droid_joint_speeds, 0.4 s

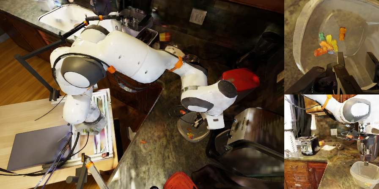R joints -12 11 -9 -112 3 126 30, 571 -206 340, 3 2 -100, 80 60 4, 34. Camera 229 -403 1067, 11 51 -85, 98 -21 0

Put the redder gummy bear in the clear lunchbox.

[-0.09, -0.67, -0.09, -0.82, -0.17, 0.16, -0.49, 0.62]
